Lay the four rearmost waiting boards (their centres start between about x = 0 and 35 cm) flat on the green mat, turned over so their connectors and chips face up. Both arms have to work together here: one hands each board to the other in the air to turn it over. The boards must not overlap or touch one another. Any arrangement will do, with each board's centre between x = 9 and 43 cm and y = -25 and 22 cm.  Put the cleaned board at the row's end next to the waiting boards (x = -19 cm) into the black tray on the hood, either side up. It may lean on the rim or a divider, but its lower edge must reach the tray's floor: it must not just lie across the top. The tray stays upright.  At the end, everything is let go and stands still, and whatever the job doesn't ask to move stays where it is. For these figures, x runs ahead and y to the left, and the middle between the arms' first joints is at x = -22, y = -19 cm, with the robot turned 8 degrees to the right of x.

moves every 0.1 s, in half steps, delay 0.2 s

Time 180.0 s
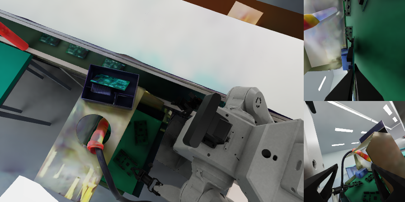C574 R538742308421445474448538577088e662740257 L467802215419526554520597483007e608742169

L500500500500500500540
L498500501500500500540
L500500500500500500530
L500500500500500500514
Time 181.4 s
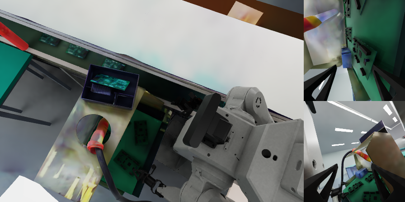C574 R538742308421445474448538577088e662740257 L473802211419525553519597484089e613738167

L521426485
L515410489
L509438495
L504474500e519498537
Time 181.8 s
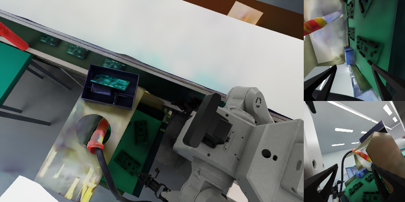C574 R538742308421445474448538577088e662740257 L479792207420525554519597483089e619731166

L506498506
L502504499
hold
hold
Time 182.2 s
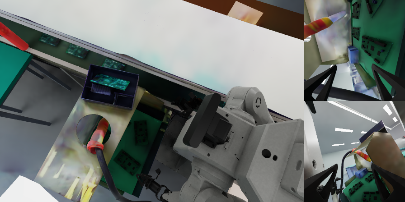C574 R538742308421445474448538577089e662740257 L479786207419524553519597485089e623729172

hold
hold
hold
hold
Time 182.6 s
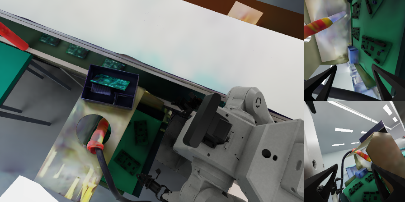C574 R538742308421445474448538577089e662740257 L479786207419524553519597485089e623729172

hold
hold
hold
hold
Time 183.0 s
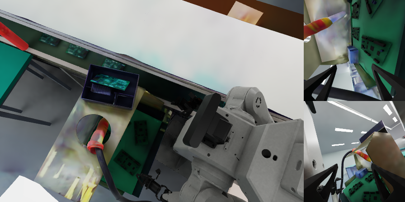C574 R538742308421445474448538577089e662740257 L479786207419524553519597484089e623729172

hold
hold
hold
hold
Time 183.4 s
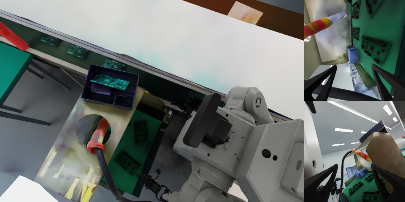C574 R538742308421445474448538577089e662740257 L479786207419524553519597484089e623729172

done
